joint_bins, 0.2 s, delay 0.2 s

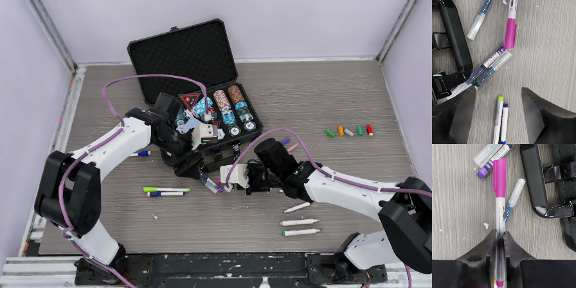R joints 43 80 39 -6 -16 -50, 235 -51 71, 27 64 -71, 92 3 38, 9. L joints -25 96 67 -45 41 49, 260 82 106, -9 -69 -72, -97 -9 21, 51. Camera -159 8 951, 50 2 -86, -1 -100 -3

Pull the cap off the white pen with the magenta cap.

128 128 128 129 128 128 0 124 131 126 134 128 125 155
